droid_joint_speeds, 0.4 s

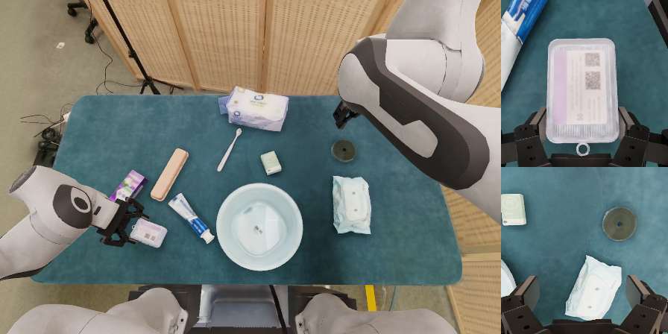R joints 19 -11 -21 -129 -5 118 -64, 486 -274 312, 0 0 -100, 34 -94 0, 78. L joints -10 -10 39 -168 -14 140 104, 234 318 75, -17 -39 -91, -95 32 4, 58. Camera 139 -24 858, 37 1 -93, 3 -100 0

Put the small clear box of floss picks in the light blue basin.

[0.00, 0.00, 0.00, 0.00, 0.00, 0.00, 0.00, 0.08, 0.04, -0.07, -0.08, -0.03, 0.00, -0.02, -0.06, 0.79]
